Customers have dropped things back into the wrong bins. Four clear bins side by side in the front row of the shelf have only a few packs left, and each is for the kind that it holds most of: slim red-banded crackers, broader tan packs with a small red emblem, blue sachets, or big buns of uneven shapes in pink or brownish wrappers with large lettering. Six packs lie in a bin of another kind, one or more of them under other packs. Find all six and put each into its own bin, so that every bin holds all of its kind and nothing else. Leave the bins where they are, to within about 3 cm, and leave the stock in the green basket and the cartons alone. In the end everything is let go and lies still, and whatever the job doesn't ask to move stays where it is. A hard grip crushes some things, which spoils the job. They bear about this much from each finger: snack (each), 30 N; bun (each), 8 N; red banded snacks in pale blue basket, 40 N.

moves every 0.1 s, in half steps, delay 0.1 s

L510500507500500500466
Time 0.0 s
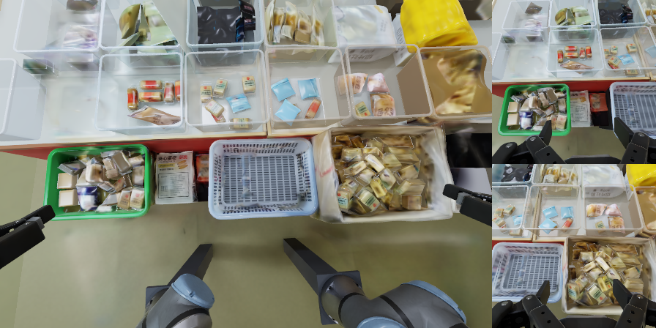C580 R600580251496588547600500507087 L418576240495587549600502507087

L522500512499502501466
L550500531497504500466
L576500548496506502490
L615500571493510502474
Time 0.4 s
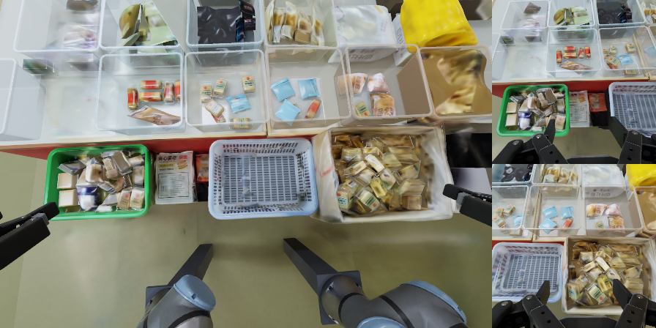C580 R600580251496588547600500507087 L421576243496588548600502506063

L645500588492512503490
L669500603492514503500
L684500612492516503500
L694500616492516503500
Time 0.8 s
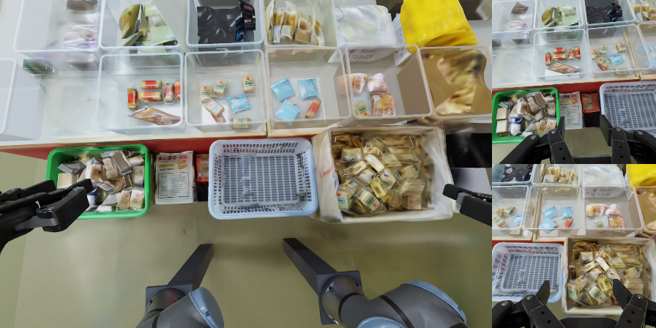C580 R600580251496588547600500507087 L438576253497589545600503501053

L698500617490516502500
L699508618490516502500
L699518618490516502500
L699554618490518502500
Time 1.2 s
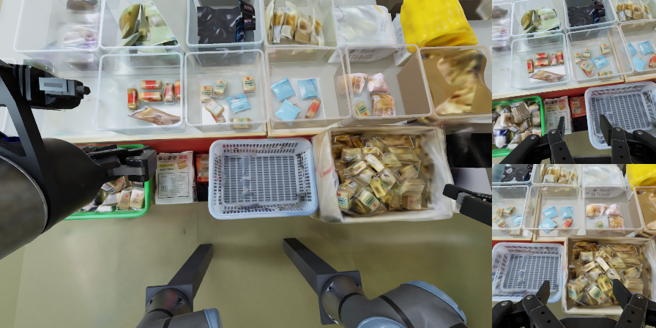C580 R600580251496588547600500507087 L461576267500591541600503494053

L699588618490518502500
L702624618490518502500
L701648617490518502500
L701664617490516502500
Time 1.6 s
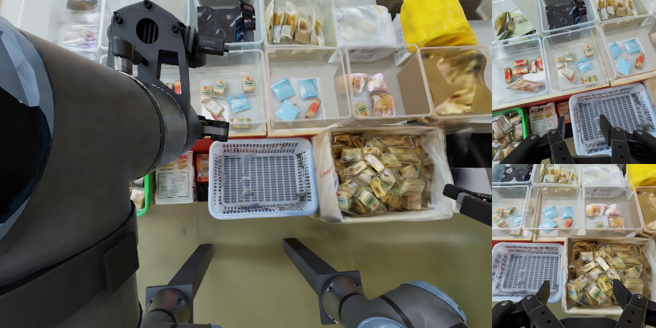C580 R600580251496588547600500507087 L485587282502593537599503486053

L701674617490516502500
L701680617490516502500
L699682615490518502500
L699684615492518500500
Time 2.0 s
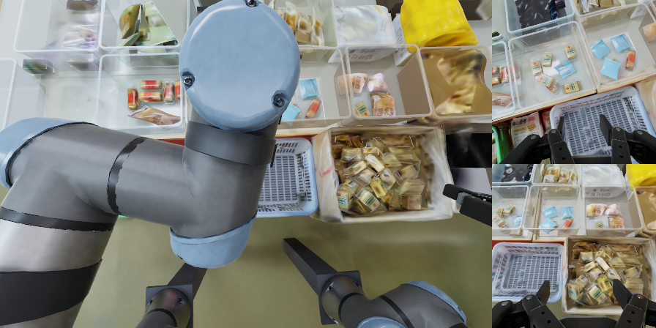C580 R600580251496588547600500507087 L509607296504594533598503480053

L699684615492518500500
L699684615492518500500
L699684615492518500500
L699686615492518500500
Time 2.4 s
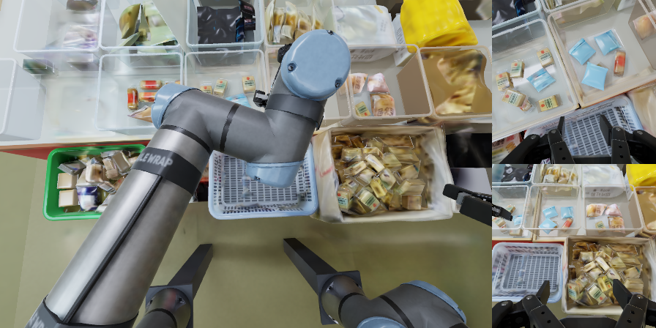C580 R600580251496588547600500507087 L529626309506595530596503473053

L699686615492518500500
L698682614492518500500
L697678613490518499500
L681658603493516499500
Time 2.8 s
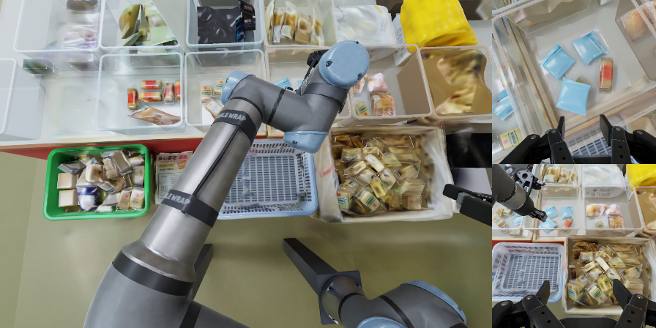C580 R600580251496588547600500507087 L556650325508596525594501465053

L663640592493514499500
L628608572493512499500
L596582553496508499500
L563554532497506500500
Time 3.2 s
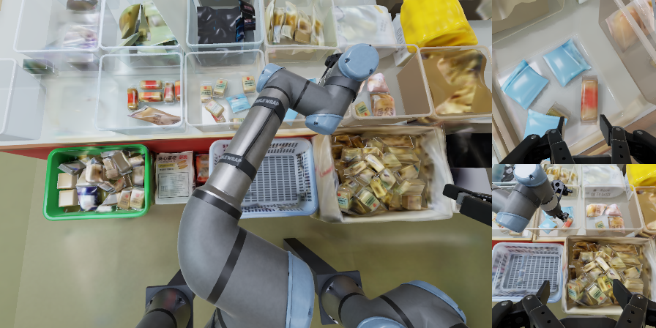C580 R600580251496588547600500507087 L574665336510597522592500460053

L537534516
L520520508
L511512503
L506508500
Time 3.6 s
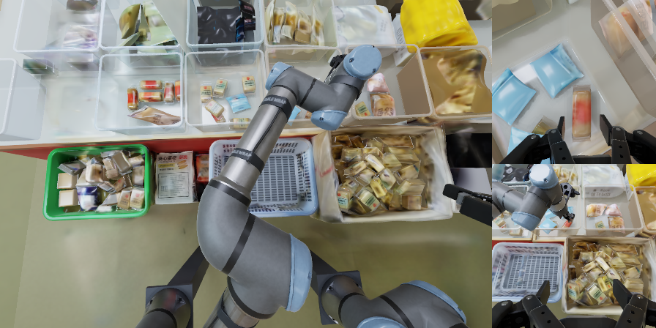C580 R600580251496588547600500507087 L578669338510597522591500459053

L503504500
L501504499
hold
hold
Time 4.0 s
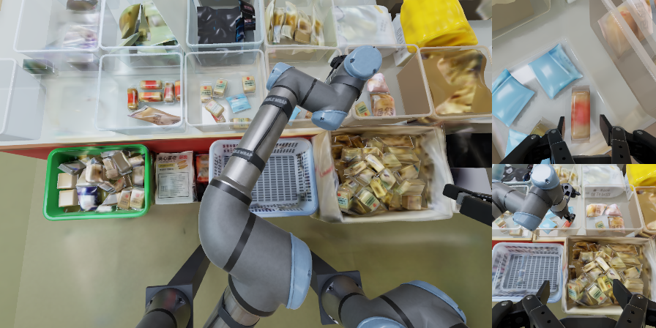C580 R600580251496588547600500507087 L579669338510597521591500458053

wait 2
L501508501501504499500
L504516504506506497500
L506536506506508497500
L506552506508508497500
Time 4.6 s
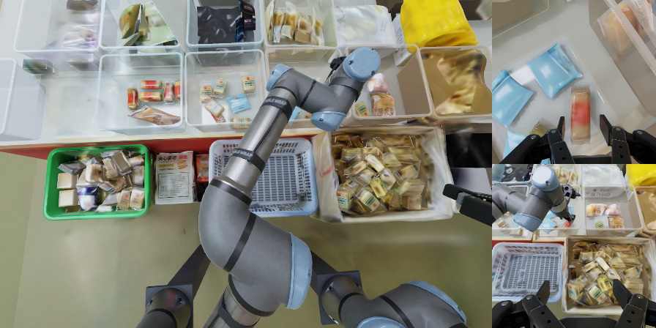C580 R600580251496588547600500507087 L579672338511597522590500457053

L503562506506506497500
L502572504504504498500
L501570501
L500566500
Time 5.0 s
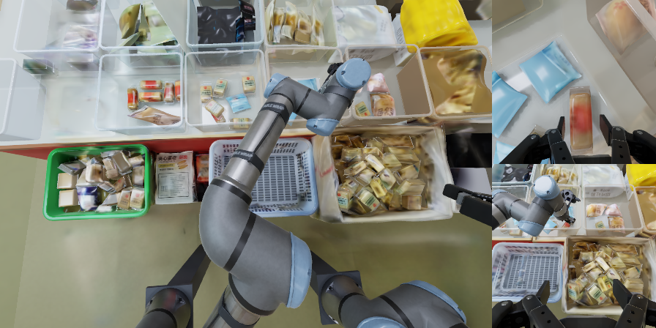C580 R600580251496588547600500507087 L580679339512596524589500455053

L500550500
L500538500
L500524500500500500485
L500514500500500500485
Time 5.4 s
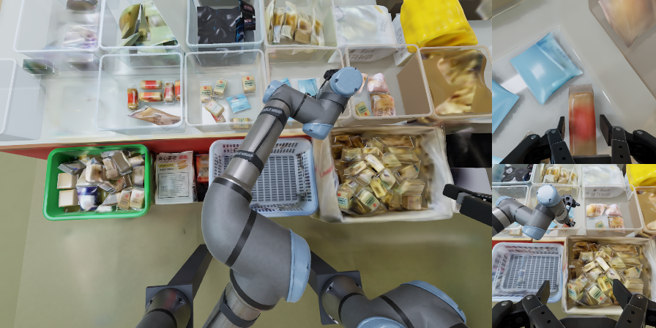C580 R600580251496588547600500507087 L580685339512596524589500454053

L500496500500500500485
L500480500
L497440500500500500493
L496404502
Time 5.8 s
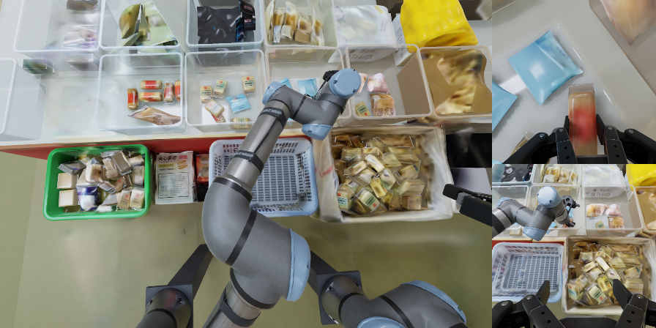C580 R600580251496588547600500507087 L580685338512596524589500454038

L475354506501498499500
L452320510501496499500
L407304514501492499500
L369296516500488500500
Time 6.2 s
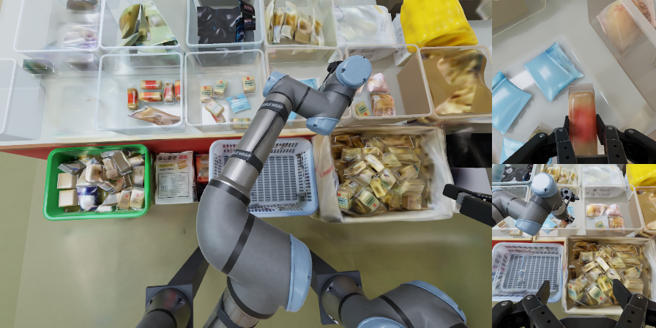C580 R600580251496588547600500507087 L576668339512596524589500455038

L348324515500486500500
L338350517500484500500
L363396513500488500500
L388432510499490499500
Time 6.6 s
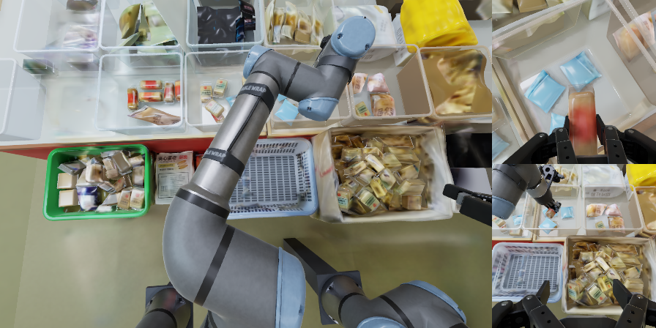C580 R600580251496588547600500507087 L559649341510596525592500460038

L427460507499494499500
L455476504
L476484502
L487488502
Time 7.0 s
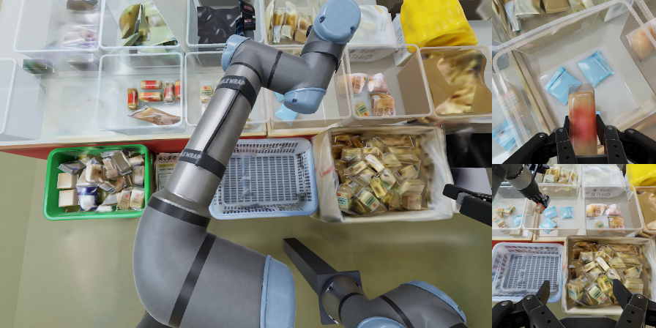C580 R600580251496588547600500507087 L550645342510596524593500463038

L493490502
L496490502
L497492500
L497494500
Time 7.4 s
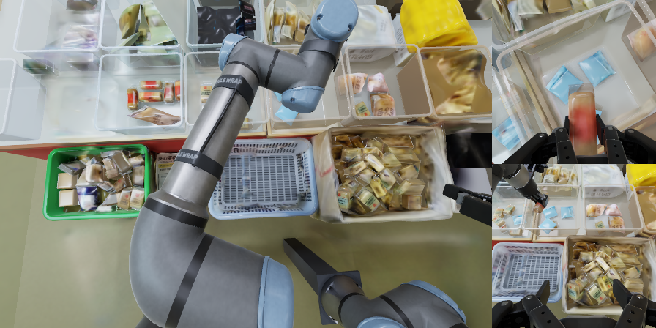C580 R600580251496588547600500507087 L550645342510596524593500463038

L500496500
hold
hold
hold
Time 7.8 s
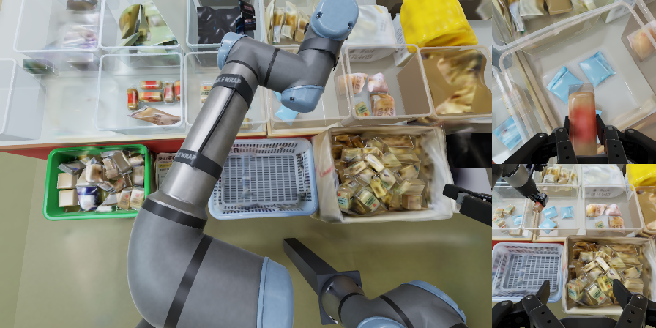C580 R600580251496588547600500507087 L549644342510596524593499463038

hold
L489498500501498501500
L476496502
L436496506500494500500
L401498511500490500500
L355498516500486500500
L321500517500484500500
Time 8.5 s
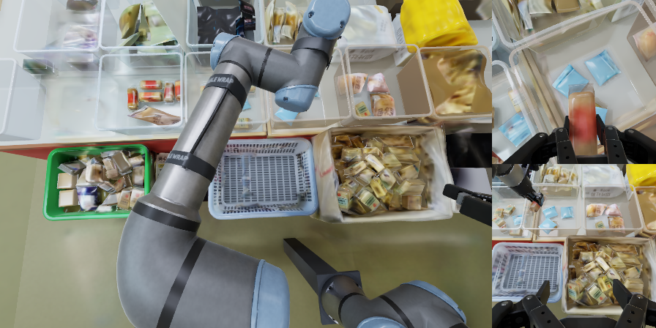C580 R600580251496588547600500507087 L541643343509596525594500465038

L294500519500482500500
L278500521500480500500
L270500521500480500500
L266500520500478500500
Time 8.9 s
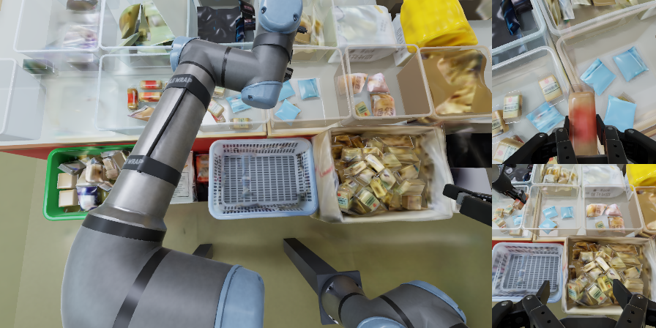C580 R600580251496588547600500507087 L520643345508596525596500472038

L264500521500478500500
L263500520500478500500
L263500520500478500500
L263500520500478500500
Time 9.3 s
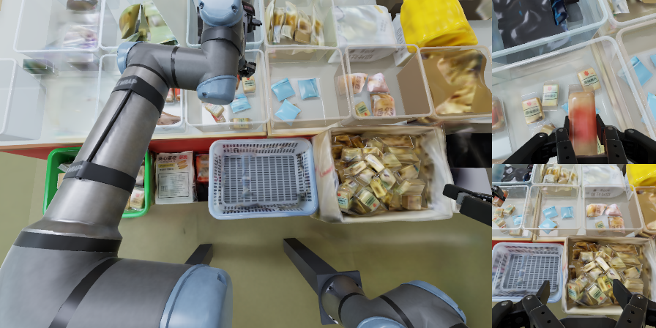C580 R600580251496588547600500507087 L492643348505596526598500481038

L263500520500480500500
L263500520500480500500
L263504520501480501500
L261508521501478501500
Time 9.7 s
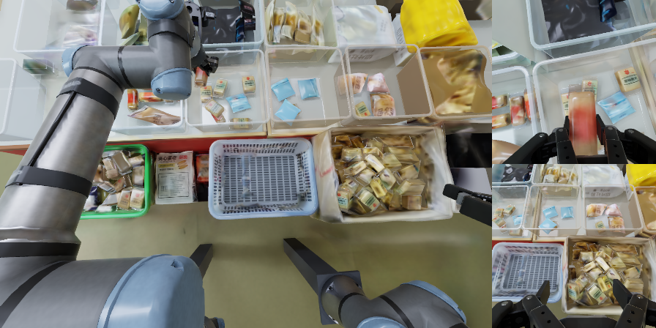C580 R600580251496588547600500507087 L460643351503596526600500490038

L264540521503478500500
L264570521503478500500
L280614519501480499500
L298646518500482500500
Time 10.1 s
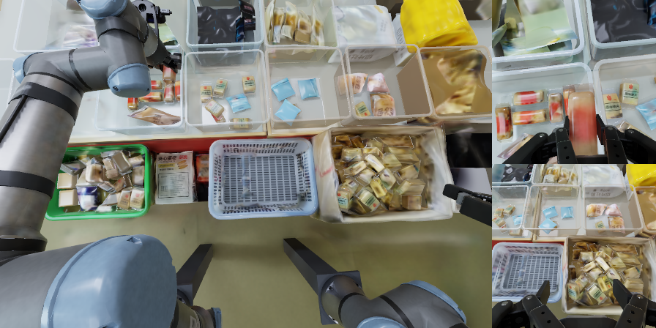C580 R600580251496588547600500507087 L432648354500596528600500499038

L339654512500486500500
L376656509500490500500
L419638503500492500500
L452622501
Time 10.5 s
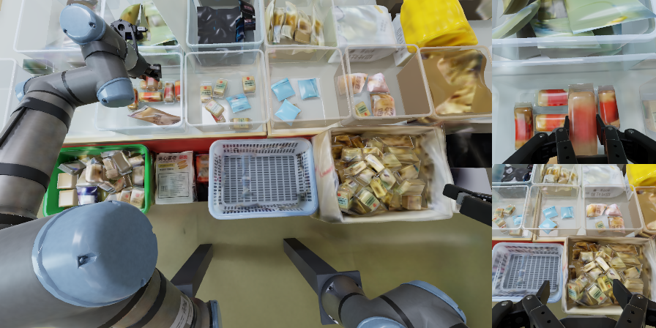C580 R600580251496588547600500507087 L413665355498596528600500505038

L476594499
L487572499
L494548497499500499509
L497530497499500499509
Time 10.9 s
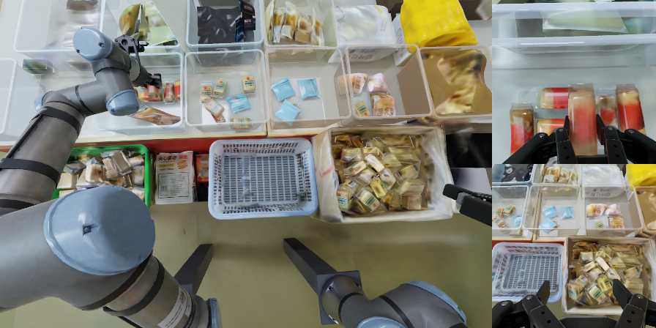C580 R600580251496588547600500507087 L410675355498596528600500506038

L499520499499500499509
L499512499499500499509
L499510499
L499508499
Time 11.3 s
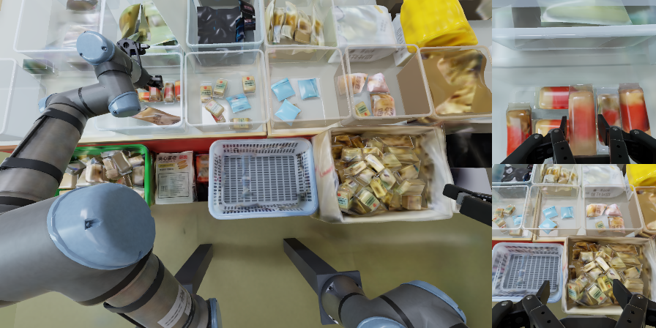C580 R600580251496588547600500507087 L410677355499596528600500506048

L500506500
L500504500
hold
hold
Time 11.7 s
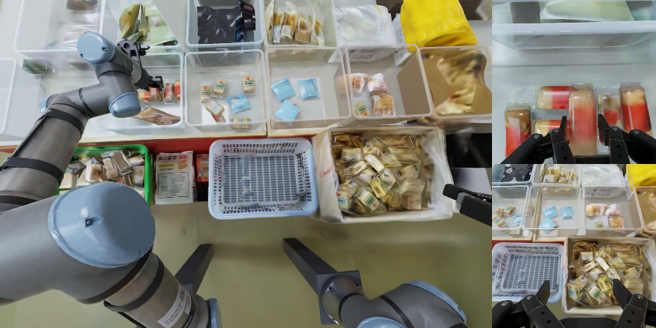C580 R600580251496588547600500507087 L410678355499596527600499506048

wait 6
L500486500
L501474499
L518436492499494499500
L535400489497488497500
L574360477491474495516
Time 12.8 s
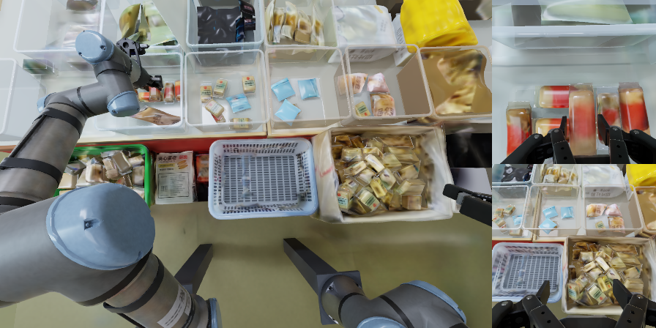C580 R600580251496588547600500507087 L411674355499596527600499508048

L610330466487462490516
L650332453483446489516
L681342440480434486516
L702382433477426486509
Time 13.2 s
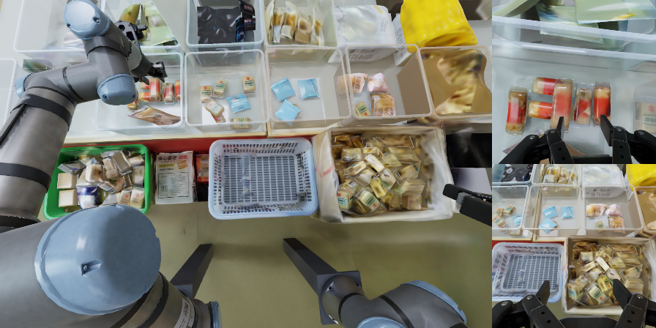C580 R600580251496588547600500507087 L422658351499598522598496522059

L713420427474422486500
L716458427474420489500
L717486425474420489500
L696528433477428492500
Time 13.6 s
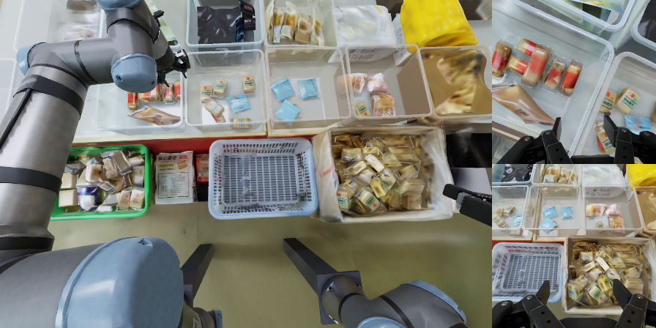C580 R600580251496588547600500507087 L450647342500600510583495555064

L675562441480434495500
L632584454484450499500
L595602467487464499500
L560590477492478500500
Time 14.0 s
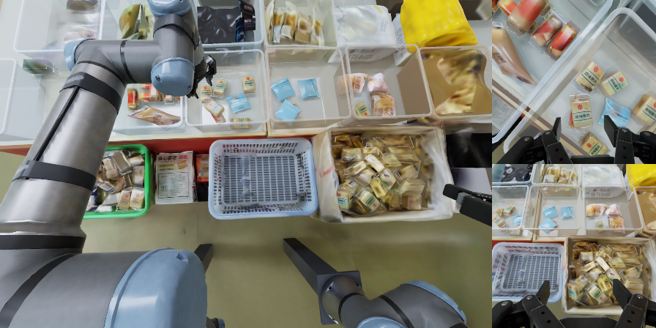C580 R600580251496588547600500507087 L470653336500600502566498575064

L535572486494488500500
L518550492497494500500
L510532496
L506518497
